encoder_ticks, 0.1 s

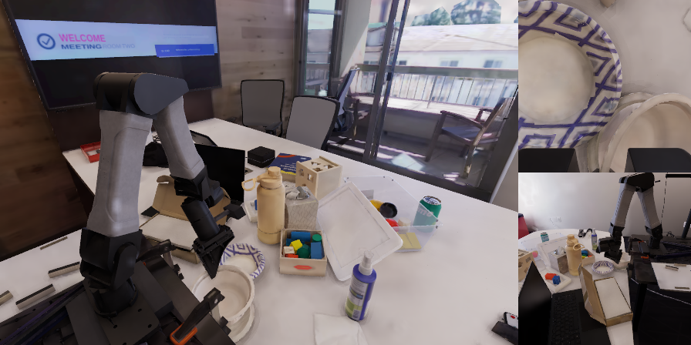R joints 21 115 39 -17 28 35, 206 20 72, 12 -45 -88, -25 -88 41, 8. Camera -31 -405 592, 63 64 -44, 70 -71 -2
2292,3359,2490,1853,2364,2448,8

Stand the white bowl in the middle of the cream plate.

2279,3389,2470,1908,2358,2433,7
